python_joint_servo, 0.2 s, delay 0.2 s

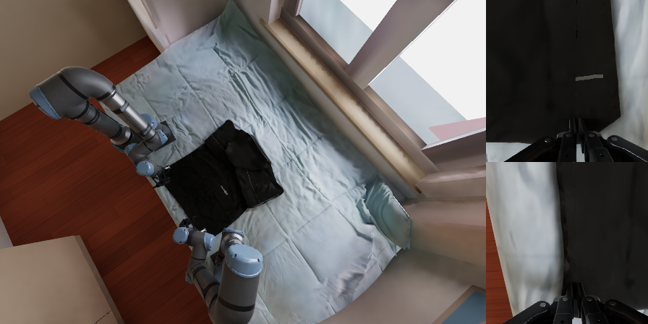R joints 47 -82 -158 -38 97 44, -80 -249 43, 1 -19 -98, 100 3 1, 8. L joints -171 -85 -157 -34 91 7, -94 222 39, 0 10 -99, -100 -3 0, 8. Camera 247 -220 1318, 11 18 -98, 86 -52 0
right.servo_j([0.820, -1.435, -2.750, -0.662, 1.701, 0.777])
right.gripper.move(0.008)
left.servo_j([-2.982, -1.484, -2.739, -0.592, 1.584, 0.121])
left.gripper.move(0.008)

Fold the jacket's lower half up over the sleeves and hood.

right.servo_j([0.788, -1.237, -2.694, -0.920, 1.695, 0.746])
right.gripper.move(0.000)
left.servo_j([-2.941, -1.284, -2.688, -0.844, 1.588, 0.163])
left.gripper.move(0.000)
